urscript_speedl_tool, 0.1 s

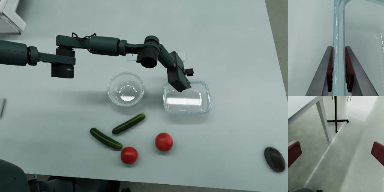R 57 655 -381, 71 62 34, 41 2 -91, 86. L 153 702 293, 56 80 -22, 0 -27 -96, 9. Camera 762, -6 94 33, 100 6 0

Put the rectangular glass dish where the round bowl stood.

speedl(in_tool([0.000, 0.000, 0.000, 0.00, 0.00, 0.00]), a=5) # right
rq_move(0) # right
speedl(in_tool([-0.031, -0.018, 0.042, 0.00, 0.00, 0.00]), a=5) # left
rq_move(255) # left
